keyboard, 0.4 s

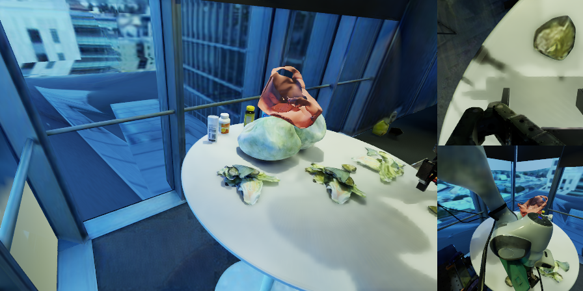R 673 397 510, 2 100 -3, -97 1 -25, 75. Camera 444, 2 48 88, 100 -5 0

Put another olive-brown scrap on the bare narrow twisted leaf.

> d1 f6 s28 q9
